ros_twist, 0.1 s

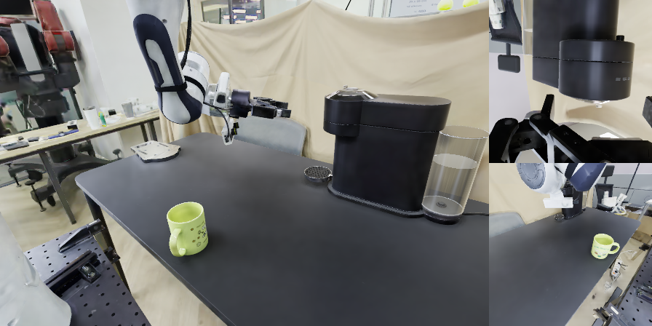R 681 -4 269, 66 -73 -20, 74 67 -2, 84. Camera 101 -439 446, 61 67 -42, 72 -69 -7

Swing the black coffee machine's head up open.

twist: {linear: {x: 0.043, y: -0.058, z: -0.003}, angular: {x: -0.03, y: -0.01, z: -0.04}}
gripper: {position: 0.084}
